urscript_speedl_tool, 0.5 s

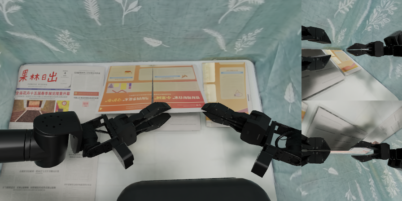R 178 614 150, -80 37 48, -6 -83 55, 2. L 47 611 140, 86 25 45, 3 85 -52, 33. Camera 761, 0 96 28, 100 0 0

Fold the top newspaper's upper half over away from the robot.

speedl(in_tool([0.000, 0.000, 0.000, 0.00, 0.00, 0.00]), a=5) # right
rq_move(255) # right
speedl(in_tool([-0.003, 0.003, 0.002, 0.00, 0.00, 0.00]), a=5) # left
rq_move(255) # left
